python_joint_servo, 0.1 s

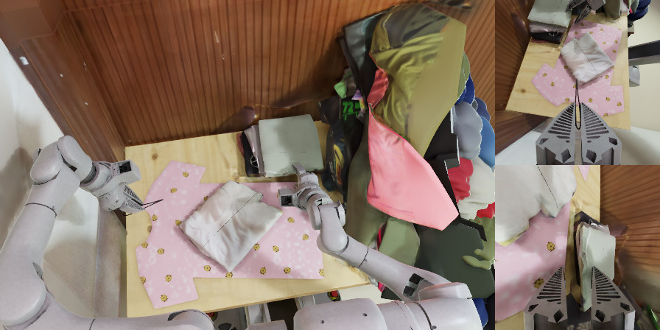R joints -59 -29 -48 -115 -73 -52 56, 590 -119 63, 75 0 -66, 66 -1 75, 66. L joints -45 81 123 -94 -25 17 -75, 482 379 210, 4 -30 -95, -99 -14 0, 10. Camera -90 151 1303, 52 -8 -85, -16 -99 -1
right.servo_j([-1.032, -0.514, -0.833, -2.011, -1.280, -0.916, 0.970])
right.gripper.move(0.066)
left.servo_j([-0.793, 1.413, 2.149, -1.648, -0.432, 0.291, -1.312])
left.gripper.move(0.010)

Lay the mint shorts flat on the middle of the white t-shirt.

right.servo_j([-1.096, -0.530, -0.837, -2.044, -1.295, -0.930, 0.891])
left.gripper.move(0.005)
